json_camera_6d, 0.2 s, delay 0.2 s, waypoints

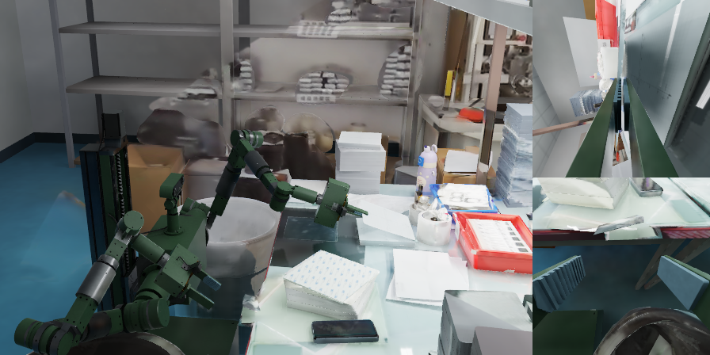R -147 313 1578, 79 60 12, -13 35 -93, 86. L 328 122 1977, 95 31 2, -30 89 35, 3. Base. Camera 873, 0 -94 -34
{"right": {"position": [-0.147, 0.313, 1.578], "rotation": [0.594, -0.722, -0.356, -0.128, 0.353, -0.927], "gripper": 0.086}, "left": {"position": [0.328, 0.122, 1.977], "rotation": [-0.090, 0.341, -0.936, -0.297, 0.888, 0.352], "gripper": 0.003}, "base": [0.000, 0.000, 0.000]}

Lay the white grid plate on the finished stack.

{"right": {"position": [-0.147, 0.313, 1.577], "rotation": [0.593, -0.722, -0.356, -0.128, 0.352, -0.927], "gripper": 0.086}, "left": {"position": [0.327, 0.126, 1.978], "rotation": [-0.095, 0.345, -0.934, -0.300, 0.884, 0.357], "gripper": 0.000}, "base": [0.000, 0.000, -0.001]}
